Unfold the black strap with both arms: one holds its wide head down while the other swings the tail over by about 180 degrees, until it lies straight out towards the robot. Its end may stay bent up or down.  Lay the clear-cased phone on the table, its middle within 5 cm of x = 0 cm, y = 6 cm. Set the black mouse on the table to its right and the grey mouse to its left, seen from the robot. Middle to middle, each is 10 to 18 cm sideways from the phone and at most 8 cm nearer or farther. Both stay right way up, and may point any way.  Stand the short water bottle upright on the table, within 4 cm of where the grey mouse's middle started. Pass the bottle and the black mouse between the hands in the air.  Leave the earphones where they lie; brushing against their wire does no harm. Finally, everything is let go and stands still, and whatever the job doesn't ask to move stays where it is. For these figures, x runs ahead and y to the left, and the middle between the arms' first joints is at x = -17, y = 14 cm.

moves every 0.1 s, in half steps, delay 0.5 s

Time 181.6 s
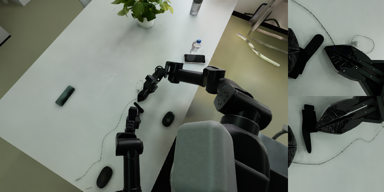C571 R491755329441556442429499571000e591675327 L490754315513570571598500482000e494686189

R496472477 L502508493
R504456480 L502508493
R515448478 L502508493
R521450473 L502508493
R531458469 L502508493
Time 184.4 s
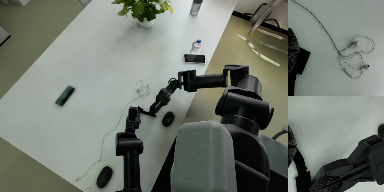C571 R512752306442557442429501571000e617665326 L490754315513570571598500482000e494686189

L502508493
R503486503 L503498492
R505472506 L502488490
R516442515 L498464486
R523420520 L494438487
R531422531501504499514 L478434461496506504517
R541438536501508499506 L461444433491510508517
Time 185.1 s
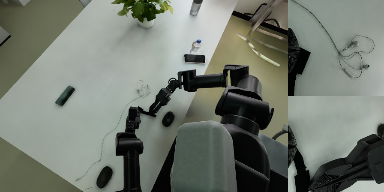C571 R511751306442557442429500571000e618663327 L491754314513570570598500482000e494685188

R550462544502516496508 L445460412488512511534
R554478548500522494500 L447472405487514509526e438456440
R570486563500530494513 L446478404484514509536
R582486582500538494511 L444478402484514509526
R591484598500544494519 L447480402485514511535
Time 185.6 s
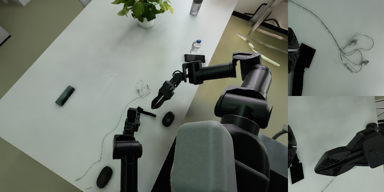C571 R516734313439556444432500574006e625649332 L487744304514575565598500479011e488682182

R592480606500546494514 L445484399485512511524
R591478607499548496521 L447486399484512509532
R591478604499546496515 L446488401485512508523
R593480607500546494521 L446490401485514511517
R592478608502546496514 L445494399482514510508
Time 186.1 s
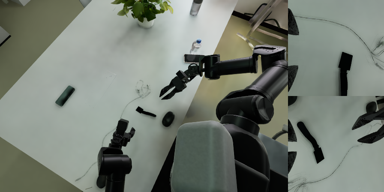C571 R533728331428559464456502590020e638636325 L475739279516584552594503467058e475671167

R591478607502546496520 L449494401482516510500
R593480607500548494514 L446494401482516510500
R592478606502546496521 L446498398483514508500
R592476606502546496515 L446500398483514508500
R591478607500546494521 L446502398482512510500
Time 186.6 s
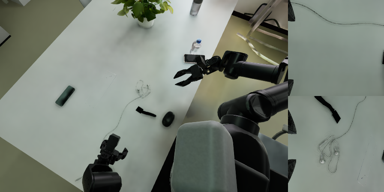C571 R553723356421561492492503600045e650633309 L463738255515591539590504457091e469659153

R589478608502546496515 L449502401484512509500
R589482608502548496518 L455502411485512508500
R591488607500548497512 L456500421487510506500
R584492602500542497507 L469500442490508504500
R578498599500540497500 L474500453493506504500
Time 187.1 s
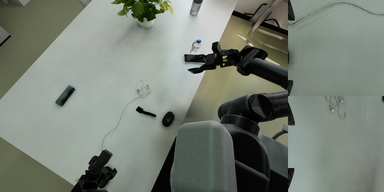C571 R576718382427564524533503594072e654632300 L450738230512597522583503444092e468646142

R561500583501532499500 L483500469494504503500
R549502566501526499500 L487498477
R533504543500518497500 L495498491
R520502528501510499500 L497498497
R509502513 L501498504
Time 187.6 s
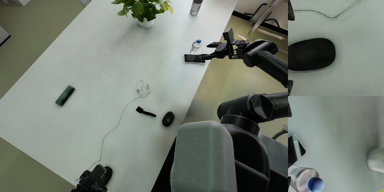C571 R599715409445567550568501573092e653634300 L440738210508599510578500437092e470640134

R504502504 L501498504
L501498504
R497504500
R497504500
hold
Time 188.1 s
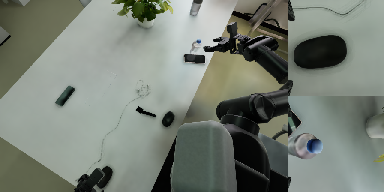C571 R609716421455567560580500560092e651638305 L438738206507599508577500436092e471639133

hold
hold
hold
R497512503 L504506504501496499500
R494524505 L508514509506492497500
R484548512 L519530515512480492500
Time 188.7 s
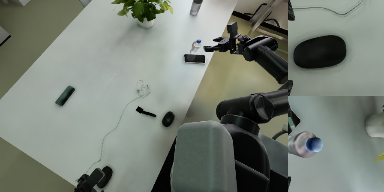C571 R609716422455567560580500560092e650639306 L438738206507599508577500436092e471639133

R476564519 L527544518516470488500
R470568527 L523548514513474488500
R468562534 L519546510510480491500
R465552539 L508544506504488496500
R465548539 L506544500
R471536534 L504536499
R477530526 L504528496
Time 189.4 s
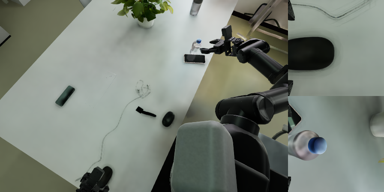C571 R606726425456567560580499560092e646644310 L442744211511598519586501448092e471641133

R483520518 L502520496
R488516511 L500516497
R493508507 L502512496
R496504504 L502508496
R499500501499500501460 L500506497500500500460
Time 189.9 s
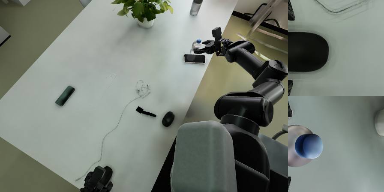C571 R599738434456567560580499560092e636651319 L443753212512597523589500454092e472645134

R499500499499500501460 L500504497500500500460
R499500499500500500460 L502504496500500500460
R500500500500500500476 L500504497500500500475
R500500500500500500484 L502504496499500499477
R500500500500500500484 L502504496499500499477
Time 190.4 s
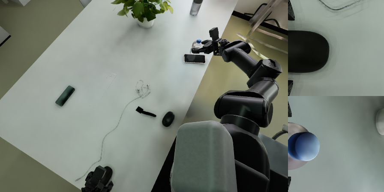C571 R597740436456567560580500560090e633654322 L443756212512597523589500454090e472647135

R500500500500500500484 L502502496500500500477
L502502496
L502504496
L502504496
L502502496
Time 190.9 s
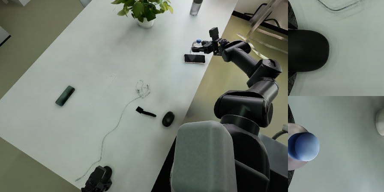C571 R597740436455567560580500560062e632654322 L443756213512596523589500454068e472647135

L502502496
L502502496
L502502496
L502502496
R501486501 L502488496
R500472503 L502474496
R490438504 L529456509500508500490
R477410502501498501490 L554444521501516501490
R438428470503486500490 L597462536501528501490
R407462435503476500490 L620484540500534500490
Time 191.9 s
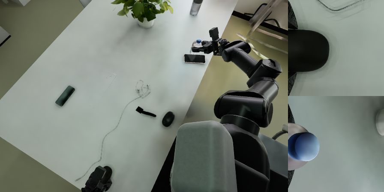C571 R597740436456567559580500560062e633653322 L443756212512596523589500454068e472646135

R393490411500474500490 L641496546500538497490
R394494412501476501490 L641498546501540499490
R390494410501474501490 L643498546501540499490
R392498409500474500490 L643498546500538497490
R392498409500474500490 L635498543502536496490
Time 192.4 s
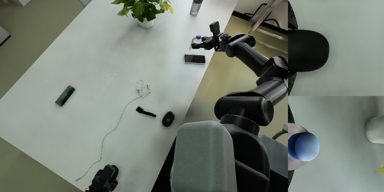C571 R589728431453567557577500564062e639647319 L457747216514597521582500443068e473644133

R390496408500476503490 L621500539503536497490
R392498406500476503490 L589514527501526499490
R393498405501476501490 L568524522501516499490e508542539
R392496403500476500490 L532530512500506500490e512532519
R392494401499476501490 L515530502
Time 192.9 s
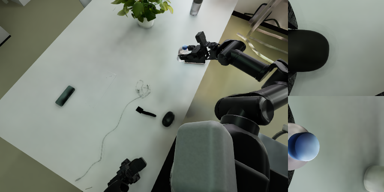C571 R563727409442568545561499579062e642647314 L491748226520597514559500419068e471652140

R392492401500476503490 L499524501
R396494399500476503490 L499518501
R399496397501476501490 L500508503500500500525
R399494397501476501490 L500502503500500500525
R400494391500474503490 L500498503500500500522
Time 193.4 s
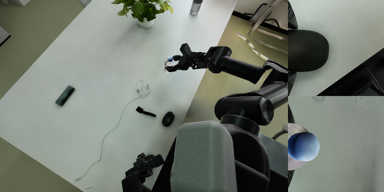C571 R537727385434568533544500590062e641649315 L508752231523597512545500411068e472661149

R401494393500472503490 L499498501500500500510
R404494393499472501490 L499484501
R404492393500472500490 L500470503
R404490390500472503490 L485442516504494499500
R403490388500472503490 L470420527507488496500
